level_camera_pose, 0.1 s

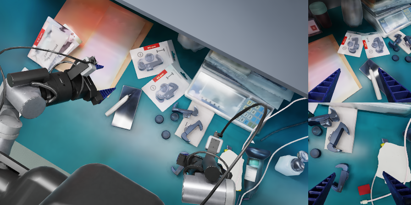R 160 1009 64, 12 92 37, 94 2 -35, 103. L -151 927 322, 70 59 40, 50 0 -87, 83. Camera 1092, 0 97 25, 100 0 0
R540752266512592537594502465103 L462732331570559540550500413083

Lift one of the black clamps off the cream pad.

R539753272508597523594501466103 L465736323573559535543500410075
